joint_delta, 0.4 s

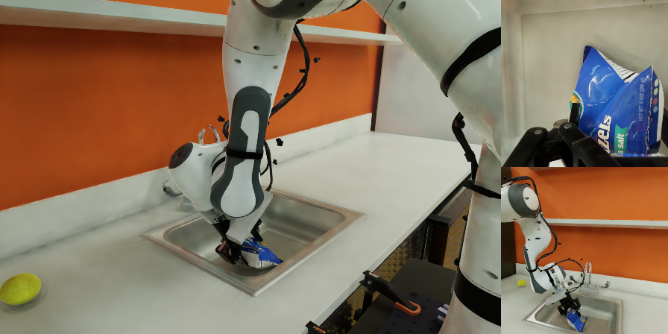R joints 7 45 -13 -115 -47 146 36, 536 -146 49, -9 -55 -83, -5 83 -55, 70. Camera -19 498 526, 63 -72 -29, -75 -66 0

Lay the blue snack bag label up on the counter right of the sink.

R503514500521513477503500
